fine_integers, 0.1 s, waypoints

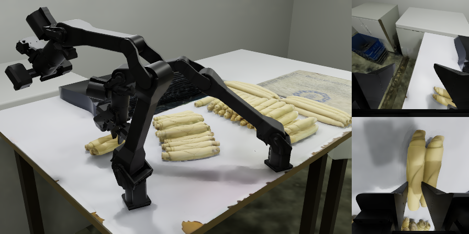R 316 193 38, 24 6 -97, 92 32 24, 27. L 286 438 277, 61 45 -65, 59 -80 0, 86. Camera -811 461 604, 85 -36 -39, -39 -92 0
31615,19336,3762,17214,24222,2826,2659,28558,43779,27690,-25059,-8271,-11584,8600

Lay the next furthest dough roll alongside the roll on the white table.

31596,19336,3452,17203,24239,2827,2424,28556,43756,27676,-25039,-8317,-11550,8600
